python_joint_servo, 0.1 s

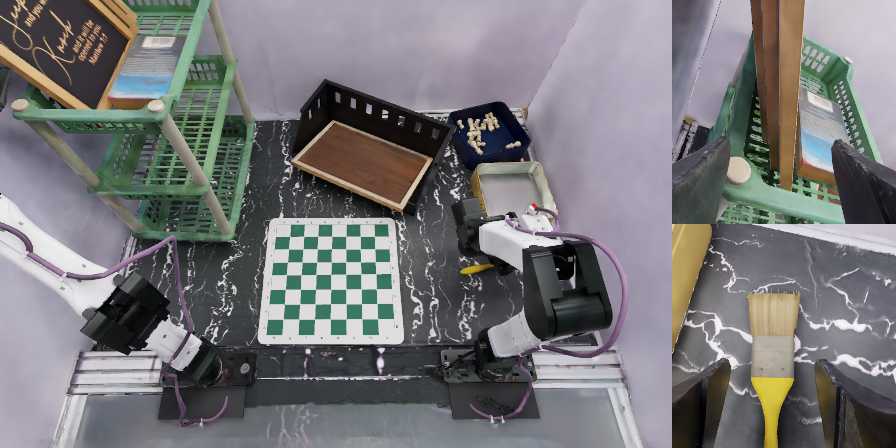R joints 8 86 38 -34 62 80, 250 -403 61, 20 -86 -46, -97 -24 1, 60. L joints 60 89 118 -19 59 -38, 301 526 549, 99 2 11, -3 -87 48, 70. Camera -183 15 948, 50 1 -86, -1 -100 -2
right.servo_j([0.143, 1.502, 0.669, -0.602, 1.079, 1.389])
right.gripper.move(0.060)
left.servo_j([1.040, 1.556, 2.064, -0.329, 1.022, -0.662])
left.gripper.move(0.070)

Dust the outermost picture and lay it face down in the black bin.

right.servo_j([0.126, 1.516, 0.651, -0.542, 1.070, 1.350])
left.servo_j([1.013, 1.542, 2.031, -0.322, 0.985, -0.645])
